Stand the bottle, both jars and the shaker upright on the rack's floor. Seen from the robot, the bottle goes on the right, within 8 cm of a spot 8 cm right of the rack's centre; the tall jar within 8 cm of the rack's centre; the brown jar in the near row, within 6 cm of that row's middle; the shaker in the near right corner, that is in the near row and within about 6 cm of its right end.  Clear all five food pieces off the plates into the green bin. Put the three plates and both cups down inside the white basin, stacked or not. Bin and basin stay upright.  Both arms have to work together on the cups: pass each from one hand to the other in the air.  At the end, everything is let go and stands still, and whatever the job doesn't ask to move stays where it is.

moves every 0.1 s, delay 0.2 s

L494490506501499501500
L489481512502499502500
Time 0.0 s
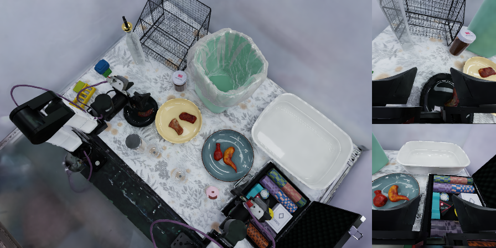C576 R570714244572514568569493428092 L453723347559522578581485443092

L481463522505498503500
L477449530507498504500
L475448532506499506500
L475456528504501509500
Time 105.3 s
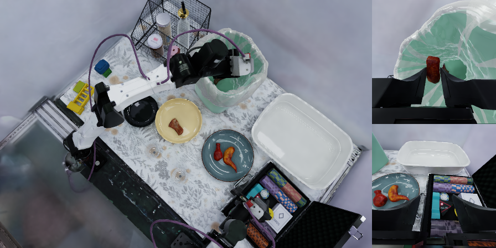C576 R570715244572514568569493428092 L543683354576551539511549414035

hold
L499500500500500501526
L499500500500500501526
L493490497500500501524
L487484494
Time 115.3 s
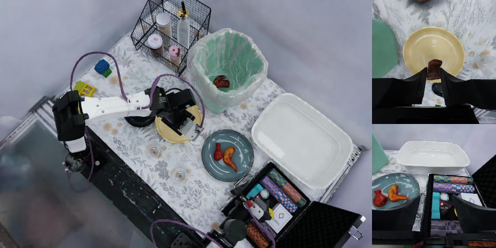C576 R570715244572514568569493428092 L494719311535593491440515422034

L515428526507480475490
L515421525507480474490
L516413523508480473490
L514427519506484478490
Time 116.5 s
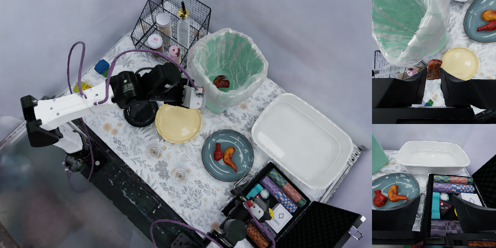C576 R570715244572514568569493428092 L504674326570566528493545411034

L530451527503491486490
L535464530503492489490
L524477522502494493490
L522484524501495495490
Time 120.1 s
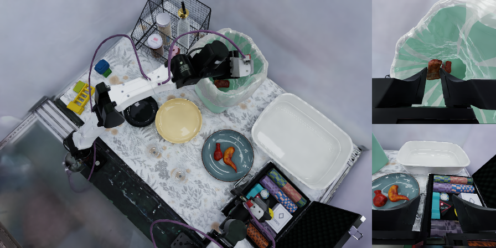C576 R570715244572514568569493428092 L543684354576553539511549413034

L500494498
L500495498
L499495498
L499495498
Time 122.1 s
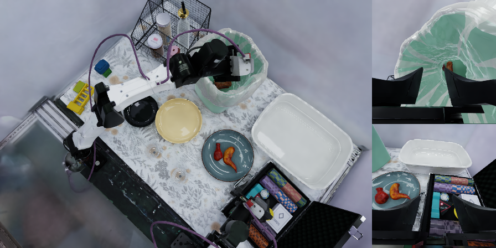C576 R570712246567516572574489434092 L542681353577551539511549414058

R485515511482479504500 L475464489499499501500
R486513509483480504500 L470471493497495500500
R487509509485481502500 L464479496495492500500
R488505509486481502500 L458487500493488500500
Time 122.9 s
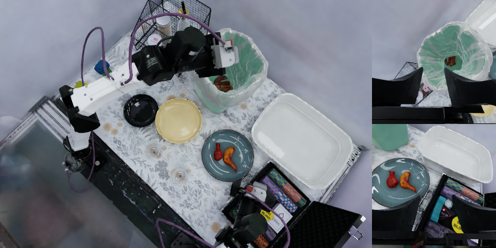C576 R565714253541536584591479464092 L525657347577546543520547414058

R492501506491486501500 L465504512492485499500
R491504506490486502500 L463500511493484497500
R489506505489485503500 L461502509492484498500
R489505506488484503500 L456508509491482498500
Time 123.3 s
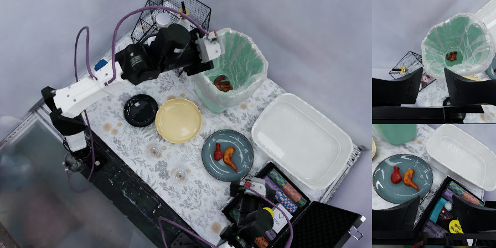C576 R564713255532542585594476477092 L514654349573547550532541415058

R490503505490486502500 L465508510492484498500
R489504505490485502500 L463510510492484499500
R487505504489484503500 L462512510492484499500
R487504506488483503500 L455517510490483499500
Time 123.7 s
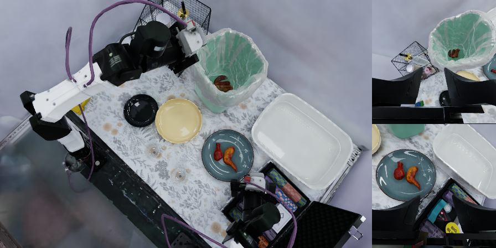C576 R563714257523550584596475489092 L501651350568546557544535418058

R487503505491485503500 L462518510491485500500
R485504505491484503500 L462517509492485499500
R482505505490483504500 L462519508492485499500
R482503507489481504500 L457525508491484500500
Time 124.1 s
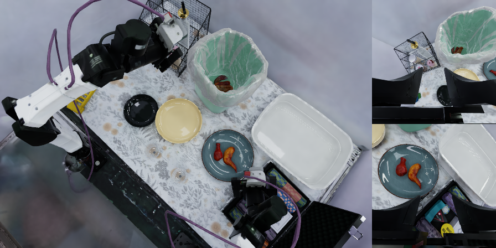C576 R562714258514557581597475501092 L489650351563546562556529422058

R484502506491484503500 L465521510492486500500
R482503504491484504500 L464519510492486499500
R481504503490483504500 L463521508491486499500
R481503505489482505500 L456527508490485500500
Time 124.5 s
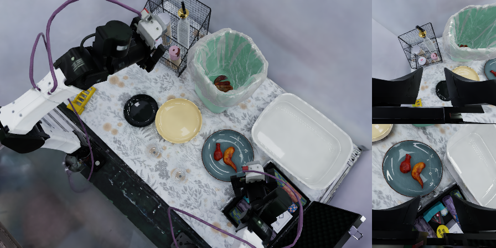C576 R561714260504564577596476515092 L477650351557547567565524428058

R483502505491484504500 L464524507491487501500
R481502503491484505500 L465523505491488500500
R480503502490483505500 L464525504491488500500
R480501504489482505500 L458530504489486500500
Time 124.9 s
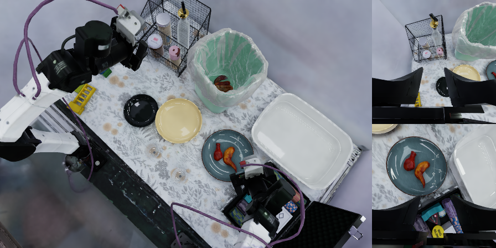C576 R559715262495570571593478528092 L464651352551547572574518435058

R481501503491484505500 L465527503490488501500
R480502501490484506500 L467525501490489500500
R480503499489484506500 L467527500490490500500
R480502501488483506500 L460531500488488500500
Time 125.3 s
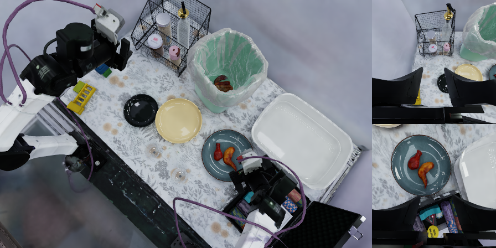C576 R557715265486576564589481542092 L451653352544548576582513444058

R481502499490485505500 L467528500489490501500
R481502497489485505500 L468527498489491500500
R481502496488485505500 L468529496489491500500
R483502498487484505500 L463533496488490500500
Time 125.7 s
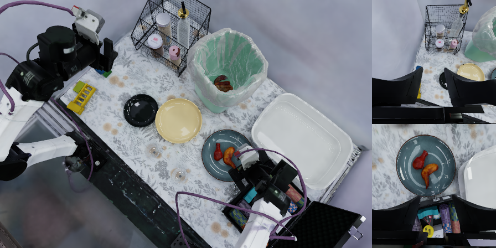C576 R555715267478580556583486554092 L439654351537549579588509453058

R483503496488486504500 L469529496489492500500
R481510494489489504500 L475527496489494500500
R481514493491491504500 L480527497489495500500
R483516495492493504500 L482529498489495500500
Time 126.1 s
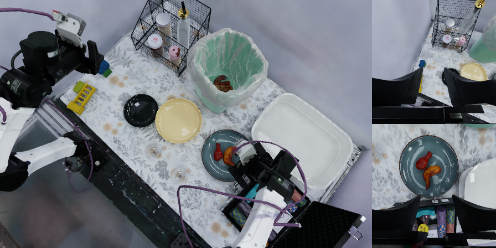C576 R554715269472584547576490564092 L427657349531550581592505462058

R485516497493494504500 L485528499489496501500
R487514496494495504500 L488525499490497501500
R488511497495495504500 L491523501490498501500
R488509497496495503500 L492524501490498501500
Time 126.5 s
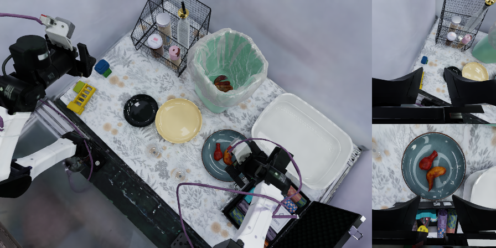C576 R551720269469585542574494567092 L421659347527552581594502467058

R488509498496496503500 L493524502490498501500
R488508498496496503500 L493524501491499501500
R488509498496496503500 L493523502491499501500
R489509497496496503500 L494522502491499502500
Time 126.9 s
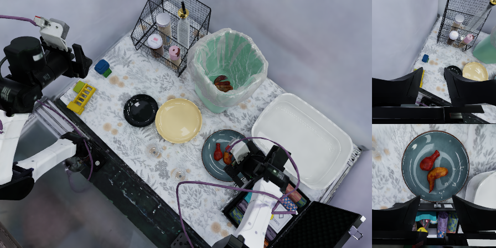C576 R550721269468586540572495569092 L418660346526553581595500469058

R490507497497497503500 L498520503492500502500
R491505496497497503500 L500520504492501502500
R491504496497497503500 L501520504492501503500
R491504496497497503500 L500520505492501503500
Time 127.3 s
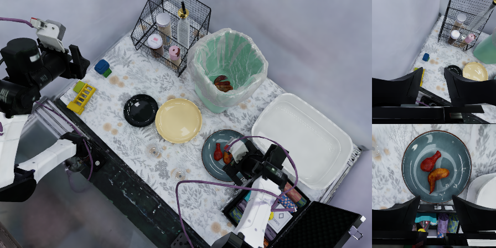C576 R550723270468586539572496569092 L416661345526553581595499470058

R491504496497497503500 L501520505492500503500
R492504496497498503500 L501518505493500503500
R493502496498499503500 L500514504494500502500
R495500496 L500507502497500501500
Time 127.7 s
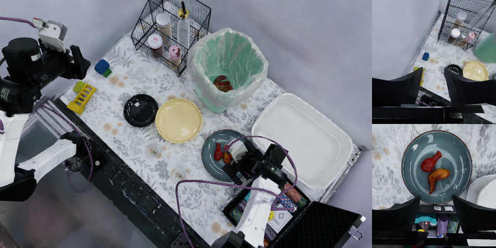C576 R549724270467586538571496571092 L416664346525557578595499470058

R496499497 L499501500
R497499499
R498499500
R498499501
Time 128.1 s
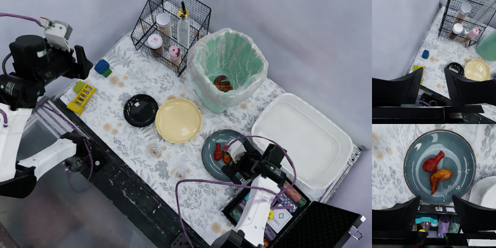C576 R548724269465587536570499571092 L416666347525560576595499470058

L500498500
hold
L500498500
hold
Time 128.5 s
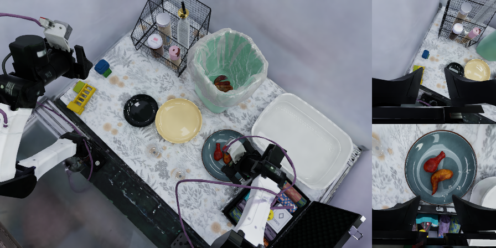C576 R548724269465586536570499571092 L416666347525560576595499470058

hold
hold
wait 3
R498502501500493499460
R496506501500487499460
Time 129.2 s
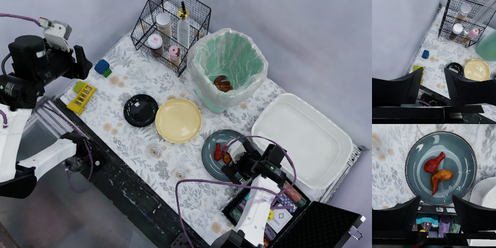C576 R548724269464586536570499571092 L416666346525559577595499470058

R494512503500488500471
R493518504499491500500
R493521504500495500500
R494523505
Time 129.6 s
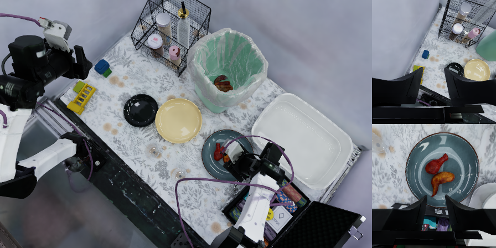C576 R546727269461586533564500577052 L416666346525559576595499470058

R496523503
R498523502
R500518502
R501514501
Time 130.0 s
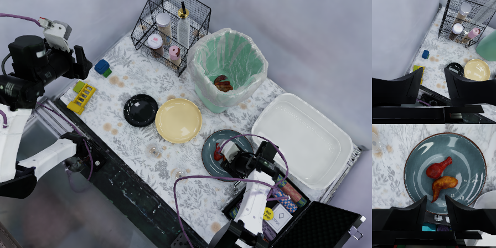C576 R544731270461586532562499578052 L416666346525559576595499470058

R500510500
R499508499
R499508498
R499507498
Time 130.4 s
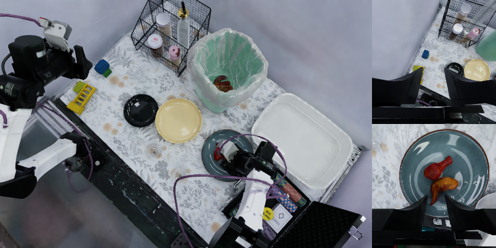C576 R544733271461586533562498578052 L416666346525559576595499470058

R499507498
R498506498
R499504498499500500460
R499502499499500500460
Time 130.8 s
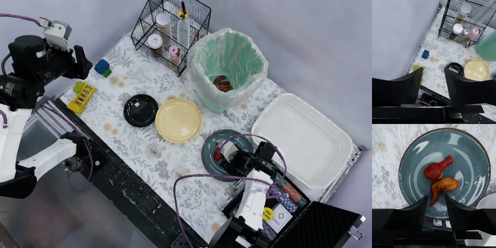C576 R544735271461586533562499578052 L416666347525559577595499470058

R500500500500500500460
R501500500500500500482
R501500500500500500483
R501500500500500500483
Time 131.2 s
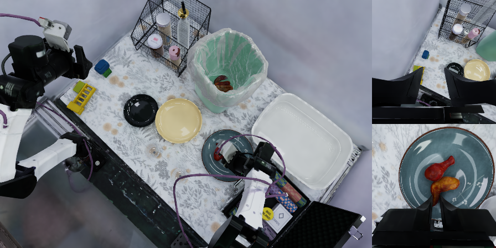C576 R544735270460586532562499579018 L416666347525559577595499470058

R501489500
R501479500
R495463505503505501490
R490448510507510502490
R491451511508509502490
R493459510507507501490
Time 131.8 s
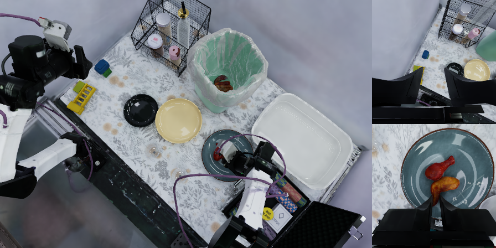C576 R543732270460586532564500577018 L416666347525559577595499470058

R496474506504504502490
R498485503502503502490
R499486503502502501490
R500486504
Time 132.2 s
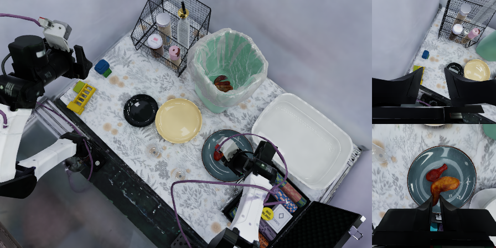C576 R541725272461584538567497574018 L416666347525559577595499470058

R500487504
R501488503
R500491501
R500494500
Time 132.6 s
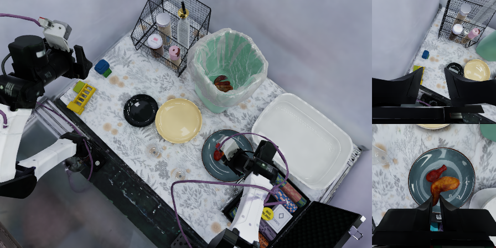C576 R541723273461583539568497573018 L416666347525559577595499470058

R501497501
hold
hold
R500502500
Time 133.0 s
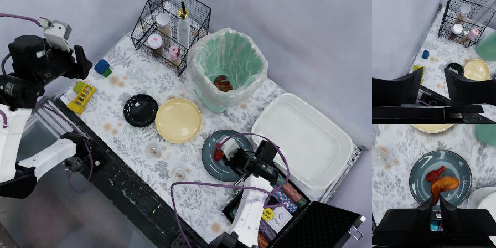C576 R541721273461583540568496573018 L416666347525559577595499470058

R500502500
R500502500
R500502500
R500502500
R500502500
hold
R500502500
R493490506504507502490
R486479513508513504490
R478468519513518506490
R475460523516521507490
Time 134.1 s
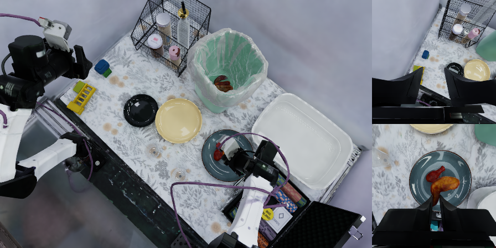C576 R541720274462582543571496570018 L416666347525559577595499470058

R475458526518522508490
R478461527518524508490
R480463528517524509490
R481462529517525509490
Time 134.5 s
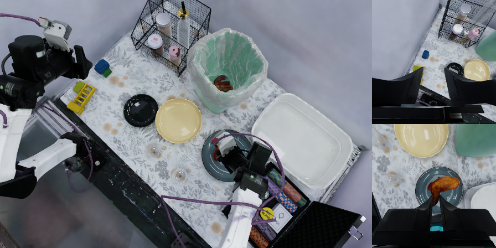C576 R532707280468572561583490555018 L416666347525559577595499470058

R487457533517526508490
R491454534518527507490
R496448537518528507490
R499445539518529507490
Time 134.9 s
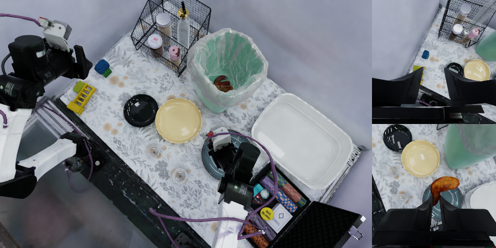C576 R524695287474560576592492537018 L416666347525559577595499470058

R503438542518530506490
R507427547520530506490
R511439538518524503490
R515443540517523504490
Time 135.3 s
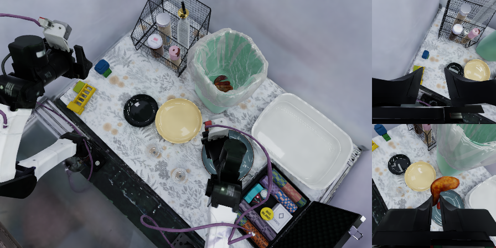C576 R520680296488549586599496516018 L416666347525559577595499470058

R516450541515524504490
R518449555514524504490
R519447564515523504490
R524462562512519503490
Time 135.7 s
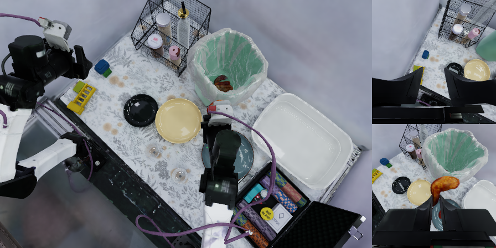C576 R521664307500537593600500500018 L416666347525559577595499470058

R528481555508516502490
R528495549504513501490
R523499534503510500490
R524499533503509500490
